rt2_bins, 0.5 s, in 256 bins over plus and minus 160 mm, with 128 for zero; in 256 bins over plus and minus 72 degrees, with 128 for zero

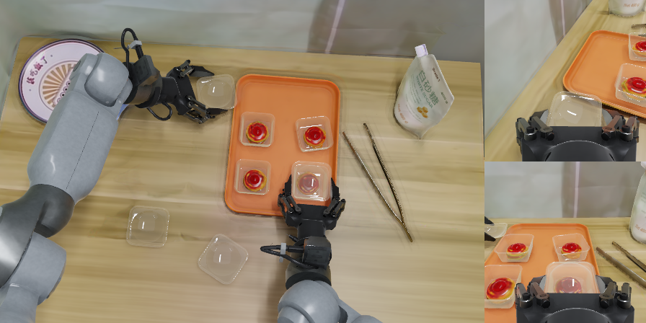R 493 -152 33, 86 -3 -50, -3 -100 1, 78. L 671 40 17, 29 -68 -67, -92 -38 -1, 85. Camera 154 -38 1223, 30 2 -96, 5 -100 0

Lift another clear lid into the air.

0 128 128 127 128 128 128 0 128 127 127 128 128 129 36
